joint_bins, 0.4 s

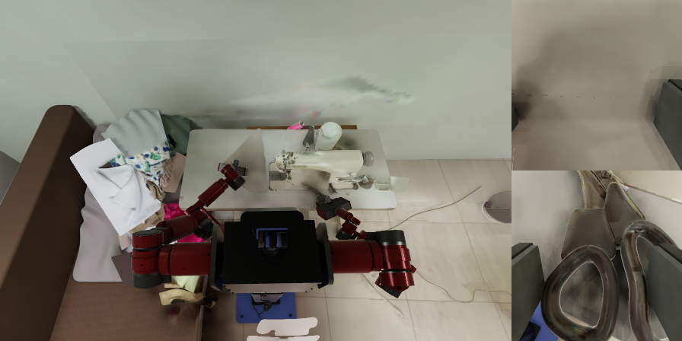R joints 98 -63 39 109 0 -57 -143, 365 -315 31, 61 26 -75, 39 -92 0, 55. L joints -119 -111 130 -53 12 63 -35, 585 158 18, 47 -11 -87, -23 -97 0, 78. Camera -173 31 1375, 48 1 -87, -1 -100 -2

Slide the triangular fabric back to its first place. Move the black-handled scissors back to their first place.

165 105 109 105 150 122 113 144 155 144 130 67 126 165 140 254
